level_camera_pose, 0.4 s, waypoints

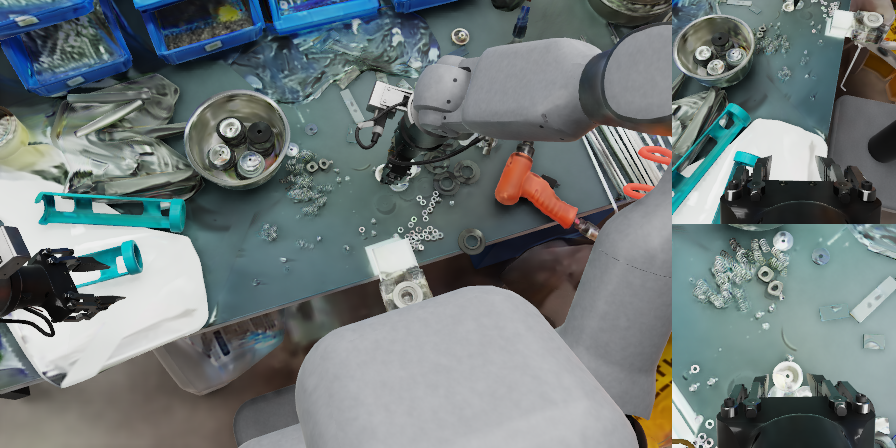R 88 1056 451, -20 98 5, 28 1 96, 43. L -309 889 213, 40 88 24, 52 -1 -86, 49. Camera 1076, 0 95 32, 100 0 0
R522764363480598505528501596043 L423722303540588524552499414049

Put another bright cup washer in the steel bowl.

R522765363479598506527500596044 L423722303540589523552499414050
